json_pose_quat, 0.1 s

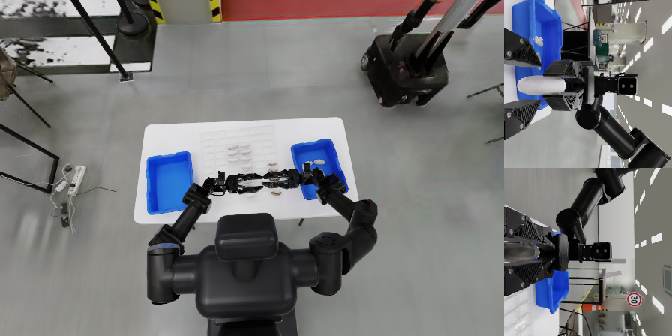R 384 -97 203, -1 100 -4, 100 1 -1, 22. L 386 -80 173, 2 -100 -3, -100 -2 0, 40. Camera 6 -22 1328, 37 -2 -93, -5 -100 0
{"right": {"position": [0.384, -0.097, 0.203], "rotation": [0.493, -0.510, -0.511, -0.487], "gripper": 0.022}, "left": {"position": [0.386, -0.080, 0.173], "rotation": [0.486, 0.512, -0.502, 0.500], "gripper": 0.040}}

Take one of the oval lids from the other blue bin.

{"right": {"position": [0.384, -0.096, 0.204], "gripper": 0.011}, "left": {"position": [0.383, -0.082, 0.175], "rotation": [0.488, 0.511, -0.502, 0.498], "gripper": 0.000}}
